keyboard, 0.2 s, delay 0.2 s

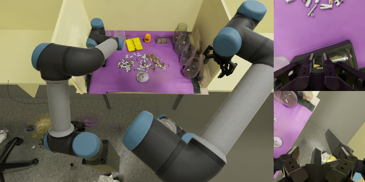R 350 592 448, -1 100 -3, 51 -2 -86, 85. L -240 944 880, 0 99 10, -39 10 -92, 19. Camera 1017, 1 87 49, 100 -1 0

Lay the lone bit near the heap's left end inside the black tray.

L> d26 f6 s27 k1 e14 j1 x1
